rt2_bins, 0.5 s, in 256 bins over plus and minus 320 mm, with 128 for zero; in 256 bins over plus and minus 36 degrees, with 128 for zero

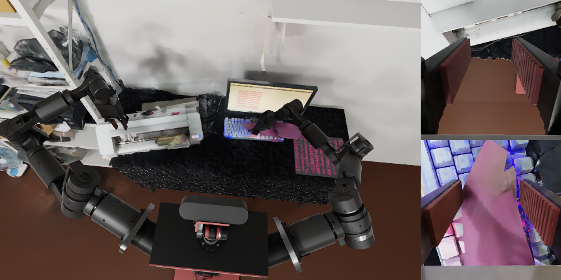R 637 -188 51, 33 27 -91, 94 -20 28, 56. L 442 483 261, 0 0 -100, -1 -100 0, 40. Camera -160 6 1352, 46 3 -89, 9 -100 2

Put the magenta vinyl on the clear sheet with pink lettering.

0 127 128 132 128 128 128 107 128 128 128 128 128 128 135
